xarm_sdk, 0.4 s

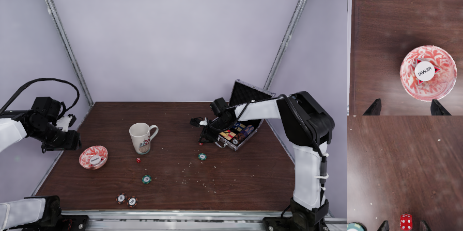R 380 -130 47, 18 51 -84, 95 -32 1, 37. L 238 409 151, 41 1 -91, 4 -100 0, 57. Camera -178 6 652, 77 1 -63, 1 -100 0
right.set_servo_cartesian([380.3, -129.8, 47.2, 179.6, -32.9, 71.7])
right.set_gripper_position(334)
left.set_servo_cartesian([237.8, 409.4, 151.0, 179.8, -23.9, 2.2])
left.set_gripper_position(509)

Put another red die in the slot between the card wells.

right.set_servo_cartesian([380.7, -130.2, 25.1, 181.4, -33.6, 71.6])
right.set_gripper_position(337)
left.set_servo_cartesian([237.7, 409.4, 151.1, 179.8, -23.8, 2.2])
left.set_gripper_position(505)
